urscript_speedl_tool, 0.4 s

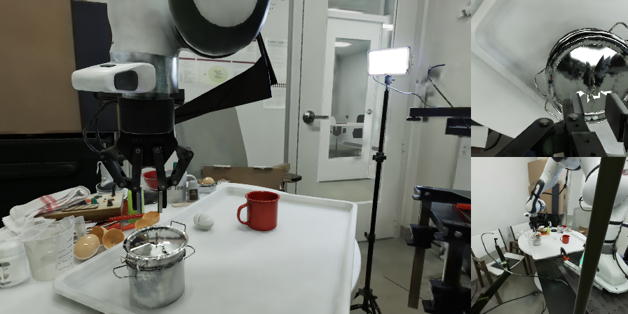R -131 145 410, -4 99 9, 96 2 26, 26. Camera 309, 0 17 99, 100 0 0

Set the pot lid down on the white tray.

speedl(in_tool([-0.001, 0.004, 0.012, 0.00, 0.00, 0.00]), a=5)
rq_move(180)
